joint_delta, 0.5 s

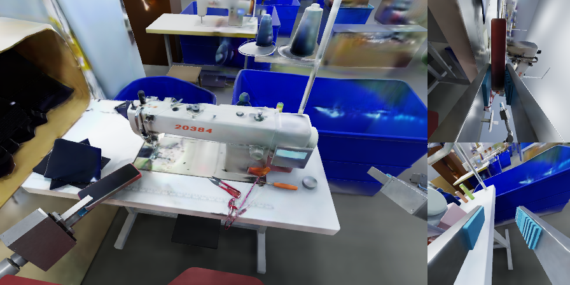R joints 101 -71 78 118 11 -58 -142, 448 -400 118, 90 16 -41, -1 -92 -39, 44. L joints -39 -80 59 -121 -126 46 8, 283 406 50, 91 -41 -7, 10 5 99, 15. Torso joints 0. Base. Head 9 46. Camera 56 10 586, 69 10 -72, 15 -99 0

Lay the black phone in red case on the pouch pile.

R500500500500500500500501 L451496460511560534459485 B500500500 E500500
